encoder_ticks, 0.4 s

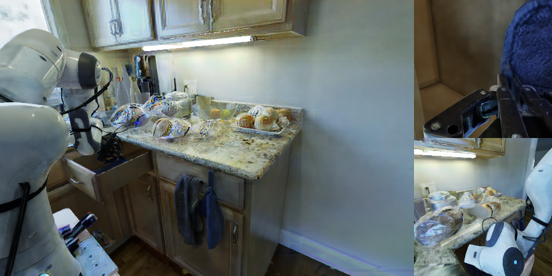R joints 47 57 12 -88 -93 139 37, 472 582 -126, 70 5 -71, -71 -4 -70, 9. Camera 8 -474 367, 71 61 -35, 64 -77 -4
2584,2692,2190,1045,987,3626,2466,9

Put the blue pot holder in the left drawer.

2595,2701,2181,1053,1002,3633,2449,0
